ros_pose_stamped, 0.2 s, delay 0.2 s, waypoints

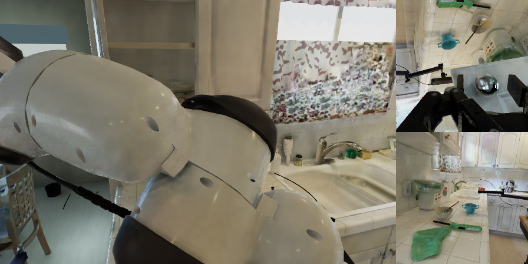R 349 382 524, 40 -61 -69, 92 31 25, 59. Camera -268 257 730, 92 -22 -31, -24 -97 0
pose: {position: {x: 0.3489, y: 0.3815, z: 0.5244}, orientation: {x: 0.574, y: 0.718, z: -0.123, w: 0.374}}
gripper: {position: 0.0588}

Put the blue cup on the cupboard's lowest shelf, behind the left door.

pose: {position: {x: 0.3509, y: 0.3812, z: 0.5242}, orientation: {x: 0.573, y: 0.716, z: -0.120, w: 0.380}}
gripper: {position: 0.0585}
